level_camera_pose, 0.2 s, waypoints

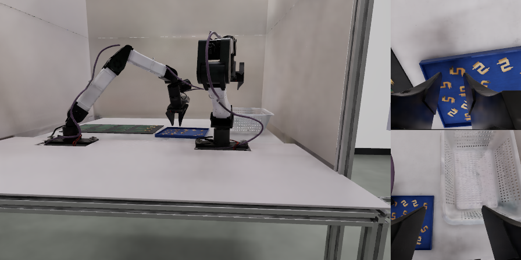R 148 -3 1110, 14 48 87, 99 1 -16, 94. L -97 185 1198, 11 91 39, 95 1 -31, 39. Camera 226, 0 18 98, 100 0 0
R537499527514548587599501484094 L476546549511591539595501469039

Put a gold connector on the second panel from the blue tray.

R537497529513544589599501485094 L476546549511591539595501469038
